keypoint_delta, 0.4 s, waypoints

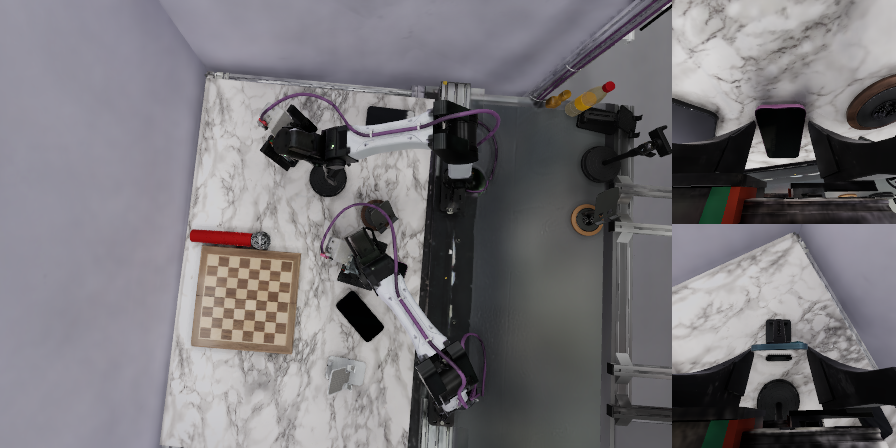R -140 926 308, -65 59 48, 56 -7 83, 86. L 94 1037 -29, -18 98 8, 33 -1 94, 87. Camera 1054, 0 100 8, 100 0 0

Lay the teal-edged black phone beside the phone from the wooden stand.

R500500500496499496501499504 L500478499499501495501500504
